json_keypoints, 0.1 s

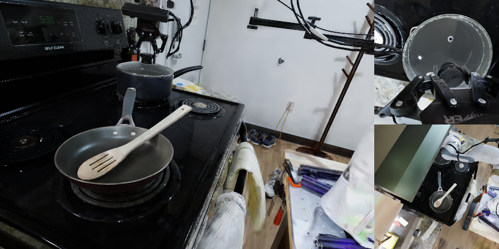R 694 -201 145, 6 -8 -99, 95 30 3, 53. Camera 300 523 300, 25 -86 -44, -94 -33 12
{"arm": {"points": [686.9, -191.4, 263.9, 659.4, -212.1, 143.4, 728.9, -190.4, 145.8]}}

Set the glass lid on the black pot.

{"arm": {"points": [688.7, -192.3, 252.9, 676.9, -210.6, 133.8, 708.1, -201.3, 133.7]}}
